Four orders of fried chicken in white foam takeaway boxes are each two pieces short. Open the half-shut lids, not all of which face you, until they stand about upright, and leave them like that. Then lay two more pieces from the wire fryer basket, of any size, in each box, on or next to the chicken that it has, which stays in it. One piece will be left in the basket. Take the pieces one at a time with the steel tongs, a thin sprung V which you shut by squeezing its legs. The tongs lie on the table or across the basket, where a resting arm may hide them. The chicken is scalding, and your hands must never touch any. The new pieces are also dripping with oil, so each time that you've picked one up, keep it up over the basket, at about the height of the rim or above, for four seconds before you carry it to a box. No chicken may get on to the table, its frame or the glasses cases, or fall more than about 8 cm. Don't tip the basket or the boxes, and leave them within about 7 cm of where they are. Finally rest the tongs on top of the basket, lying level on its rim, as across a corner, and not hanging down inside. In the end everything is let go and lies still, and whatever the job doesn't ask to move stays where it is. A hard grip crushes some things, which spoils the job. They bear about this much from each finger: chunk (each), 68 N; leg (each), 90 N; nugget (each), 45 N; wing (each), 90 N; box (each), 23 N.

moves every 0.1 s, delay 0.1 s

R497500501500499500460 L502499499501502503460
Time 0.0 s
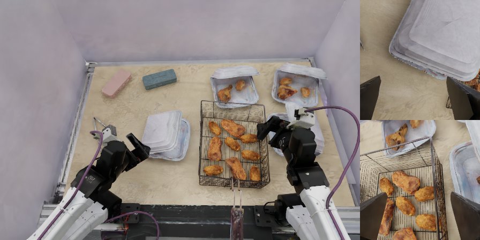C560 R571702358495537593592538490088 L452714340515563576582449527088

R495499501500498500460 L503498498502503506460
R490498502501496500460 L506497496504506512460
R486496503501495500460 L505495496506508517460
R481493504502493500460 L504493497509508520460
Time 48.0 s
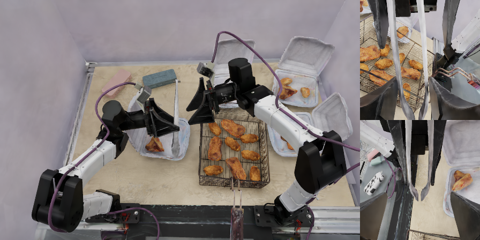C560 R498674356403515482492552585088 L491681352599497513510450414039

R499499502
R499499502
R499500502
hold
R500501501
R500501501
R491503501499500500500
R483505500498500500500
R477505500
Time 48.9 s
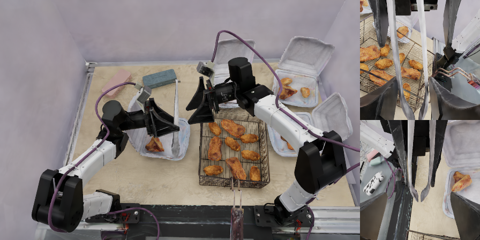C560 R497674356403515481491551585088 L491681352599497513510450414039

R476505501
R482504504498502500500
R485500506498503500500
R487498507499503500500
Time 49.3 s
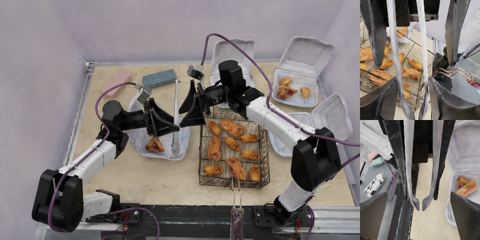C560 R491675354403515480490553585088 L491681352599497513510450414039

R487498506
R488499505
R489500505
R490499506
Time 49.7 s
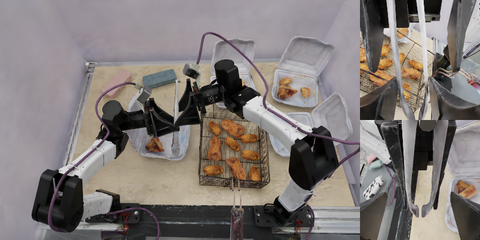C560 R487674354403515480491552585088 L491681352599497513510450414039

R491499506
R493500505
R496501504
R497502504498502500460
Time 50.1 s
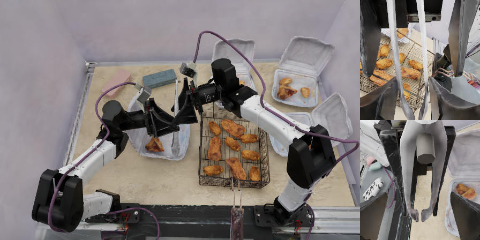C560 R485673355403515481491552585088 L491681352599497513510450414039

R498502505499501500460
R498502504499501500460
R498502504499501500466
R499502503499501500470
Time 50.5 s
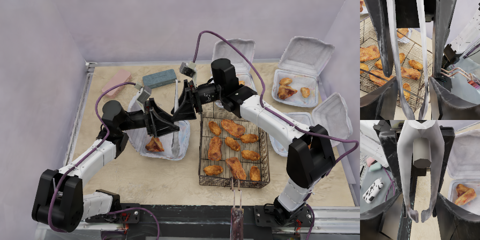C560 R485674355403515481492553585035 L491681351599497513510450414039

R499501502499501500481
R499500502499501501481
R499501502499501500481
hold
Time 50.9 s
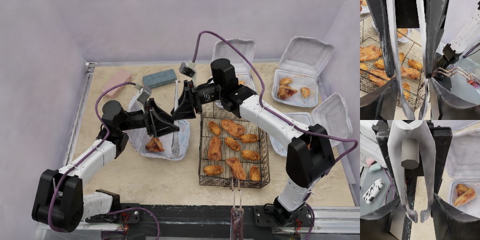C560 R485674356403515481492553584035 L491681351599497513510449414039

hold
hold
hold
L499499499500500499540
